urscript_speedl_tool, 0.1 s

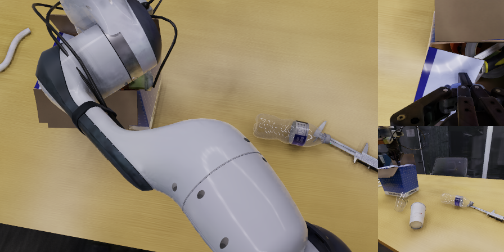R -148 740 402, -1 99 12, -100 -2 4, 1. Camera 989, 0 94 34, 100 0 0

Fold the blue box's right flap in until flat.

speedl(in_tool([0.005, 0.009, 0.032, 0.00, 0.00, 0.00]), a=5)
rq_move(254)
